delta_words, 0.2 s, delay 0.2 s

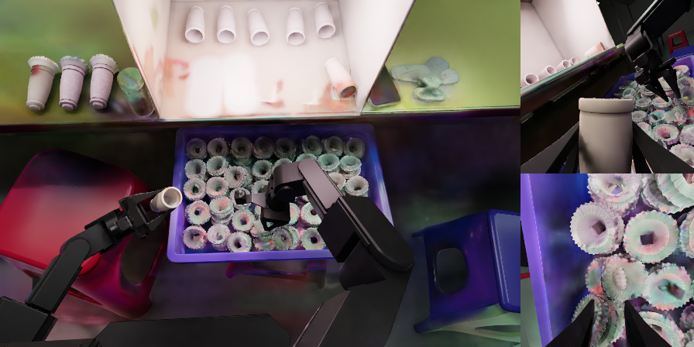R 46 925 290, -20 94 -29, 1 30 96, 29. L -196 811 308, 86 -12 49, 49 42 -76, 46. Camera 750, 3 91 42, 100 -3 0

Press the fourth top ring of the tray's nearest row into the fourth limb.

R left 5 down 4 near 2 tipaway 0 open 1 L right 0 tipaway 0 close 46
